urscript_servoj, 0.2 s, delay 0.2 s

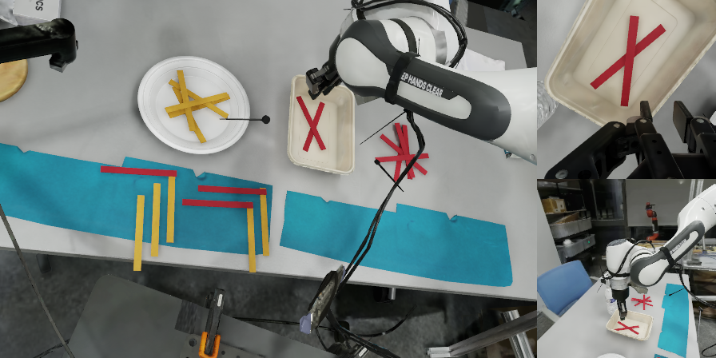R joints -42 57 53 -100 -57 129 -10, 654 56 135, 3 2 -100, -72 69 -1, 27. Camera 53 246 865, 45 -17 -88, 27 -91 31
servoj([-0.7258, 1.0003, 0.9299, -1.7498, -1.0012, 2.2440, -0.1675])
rq_move(177)

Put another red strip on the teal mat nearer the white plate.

servoj([-0.6804, 1.0506, 0.8989, -1.6118, -0.9628, 2.1762, -0.1304])
rq_move(179)
